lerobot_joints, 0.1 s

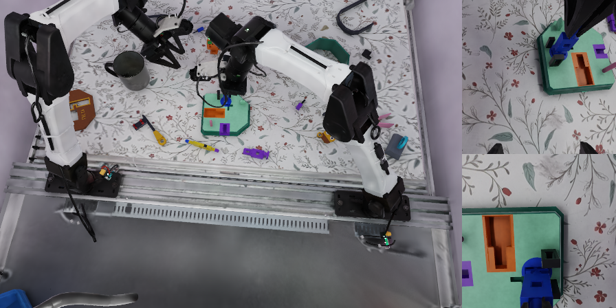R joints 53 135 124 -68 -9 -38, 280 22 90, -1 25 -97, 100 4 0, 9. L joints -18 119 98 -68 44 71, 345 162 132, -19 -66 -72, -98 8 19, 53. Camera -154 -21 854, 31 2 -95, 8 -100 1
{"right_j1.pos": 53.2, "right_j2.pos": 134.8, "right_j3.pos": 123.9, "right_j4.pos": -67.7, "right_j5.pos": -9.2, "right_j6.pos": -38.0, "right_grip.pos": 10, "left_j1.pos": -17.9, "left_j2.pos": 118.7, "left_j3.pos": 98.3, "left_j4.pos": -67.6, "left_j5.pos": 44.0, "left_j6.pos": 70.8, "left_grip.pos": 57}

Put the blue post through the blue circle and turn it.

{"right_j1.pos": 53.3, "right_j2.pos": 134.8, "right_j3.pos": 123.2, "right_j4.pos": -67.3, "right_j5.pos": -9.1, "right_j6.pos": -37.9, "right_grip.pos": 0, "left_j1.pos": -17.9, "left_j2.pos": 118.7, "left_j3.pos": 98.3, "left_j4.pos": -67.6, "left_j5.pos": 44.0, "left_j6.pos": 70.8, "left_grip.pos": 58}
